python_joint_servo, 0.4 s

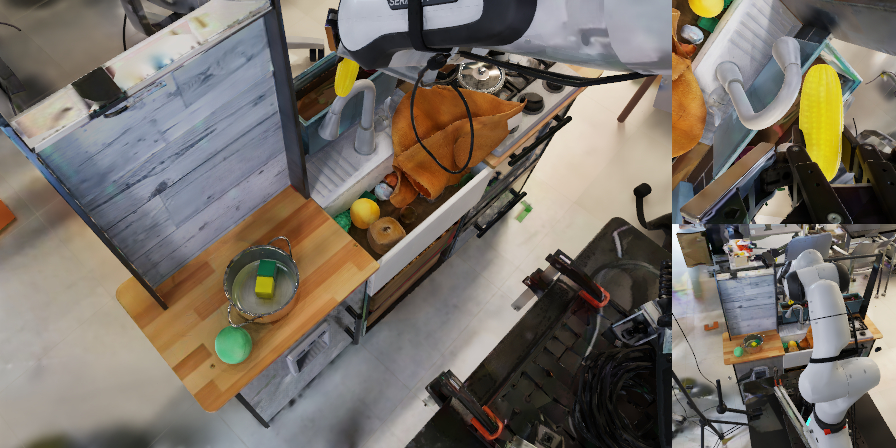R joints 3 44 -11 -89 30 153 23, 792 -74 286, 40 8 -91, 69 63 36, 32. Camera 345 360 944, 34 -30 -89, -67 -74 0
arm.servo_j([0.057, 0.766, -0.195, -1.557, 0.516, 2.676, 0.396])
arm.gripper.move(0.032)

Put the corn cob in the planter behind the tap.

arm.servo_j([-0.019, 0.931, -0.145, -1.344, 0.485, 2.720, 0.209])
arm.gripper.move(0.000)
